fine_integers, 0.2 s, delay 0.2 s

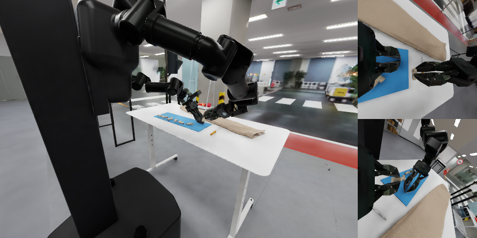R 424 -234 81, -5 87 -49, 70 -32 -64, 15. L 469 -186 19, 16 -62 -77, -99 -10 -13, 7. Camera -281 -703 361, 66 67 -33, 71 -70 0
42422,-23422,8134,-19401,-8317,-4200,1470,46943,-18603,1912,19285,-18326,8152,688

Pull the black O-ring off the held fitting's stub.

42439,-23420,8124,-19411,-8308,-4183,0,46894,-18807,1835,19260,-18341,8164,2056
